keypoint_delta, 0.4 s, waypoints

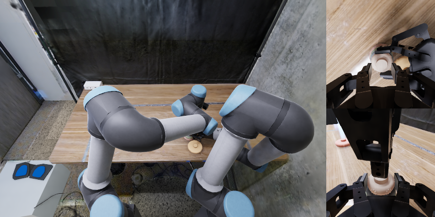R 184 856 592, -80 41 43, 47 0 88, 47. L 178 809 598, 0 100 0, 77 0 -63, 37. Camera 930, 0 74 68, 100 0 0

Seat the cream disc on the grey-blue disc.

R499504499482501468518501534 L501501499501500494499500506
